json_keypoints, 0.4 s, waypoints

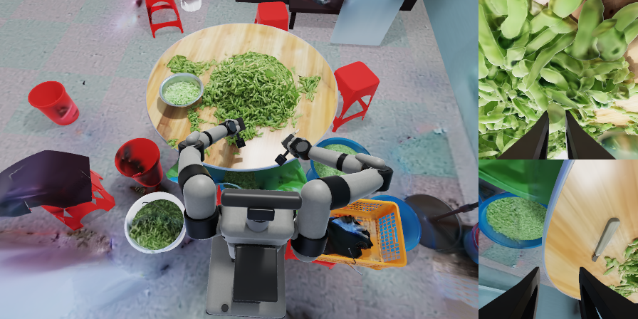R 455 -195 116, 35 -23 -91, 68 73 8, 34. L 601 114 65, 54 10 -84, -38 92 -13, 14. Camera -199 39 1219, 47 3 -88, 6 -100 0
{"right": {"points": [413.1, -167.5, 224.8, 436.3, -215.0, 113.7, 473.3, -175.3, 117.8]}, "left": {"points": [537.0, 101.2, 165.2, 594.9, 129.2, 62.5, 607.9, 98.0, 67.0]}}

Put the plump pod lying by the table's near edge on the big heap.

{"right": {"points": [413.3, -167.6, 224.7, 435.9, -215.8, 113.6, 474.1, -174.9, 117.8]}, "left": {"points": [542.7, 98.1, 164.2, 604.0, 123.6, 63.0, 615.7, 94.5, 67.8]}}
